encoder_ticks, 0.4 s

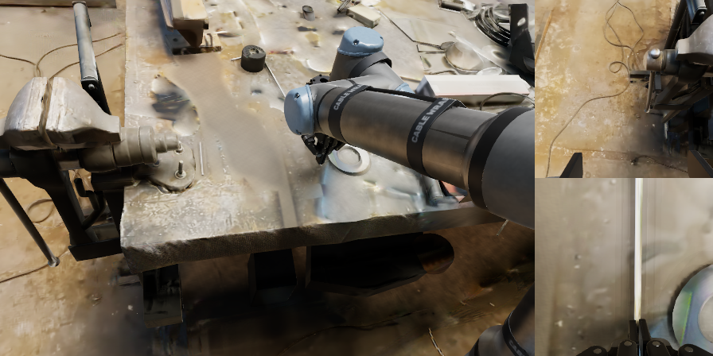R joints -85 -108 -106 -59 90 3, 549 -395 30, -6 0 -100, 3 -100 0, 5. L joints -43 -53 -111 -85 70 41, 374 379 375, 48 1 -88, 2 -100 0, 88. Camera 75 -2 712, 52 -29 -80, -30 -94 15
1082,815,838,1378,3075,2082,5,1554,1443,787,1083,2846,2519,88

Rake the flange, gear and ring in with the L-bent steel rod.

1084,865,771,1396,3076,2084,0,1554,1443,787,1083,2846,2519,88
